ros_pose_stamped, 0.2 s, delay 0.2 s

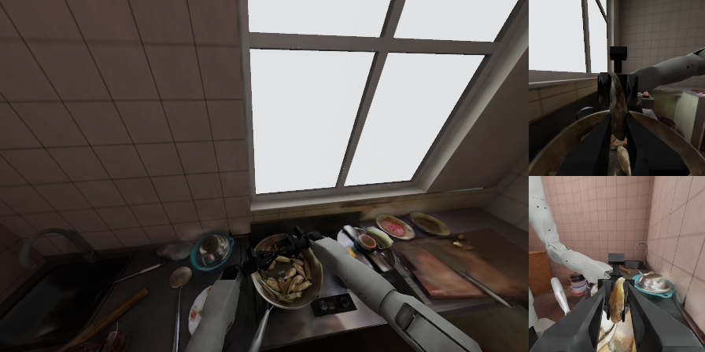R 548 7 251, -31 94 15, 95 31 1, 35. L 545 14 212, 31 -92 26, -95 -32 1, 20. Base. Camera 149 61 870, 86 0 -51, -1 -100 0
right_pose: {position: {x: 0.5479, y: 0.0072, z: 0.2513}, orientation: {x: -0.379, y: -0.530, z: -0.449, w: 0.612}}
right_gripper: {position: 0.0350}
left_pose: {position: {x: 0.5450, y: 0.0142, z: 0.2119}, orientation: {x: 0.496, y: -0.354, z: 0.642, w: 0.466}}
left_gripper: {position: 0.0195}
base: {forward: 0.0000, left: 0.0000, turn_left: 0.000}

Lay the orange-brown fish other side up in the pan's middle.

right_pose: {position: {x: 0.5643, y: -0.0426, z: 0.2528}, orientation: {x: -0.382, y: -0.530, z: -0.449, w: 0.610}}
right_gripper: {position: 0.0358}
left_pose: {position: {x: 0.5461, y: 0.0093, z: 0.2108}, orientation: {x: 0.536, y: -0.383, z: 0.606, w: 0.446}}
left_gripper: {position: 0.0175}
